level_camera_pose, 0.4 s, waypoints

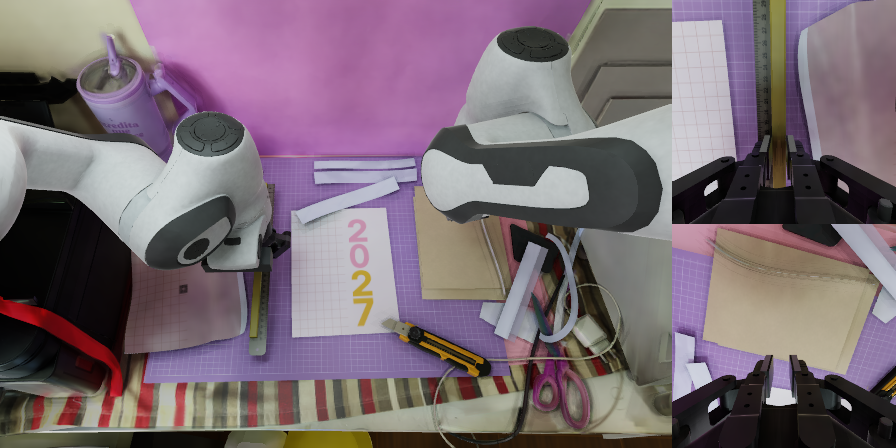R 199 630 371, 0 100 0, 24 0 -97, 16. L -129 692 304, 0 100 0, -100 0 -2, 12. Camera 757, 1 88 47, 100 -1 0
R550657343500600500524500403016 L468673326500600500400500498012

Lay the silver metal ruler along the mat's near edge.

L473672315500600500409500458000
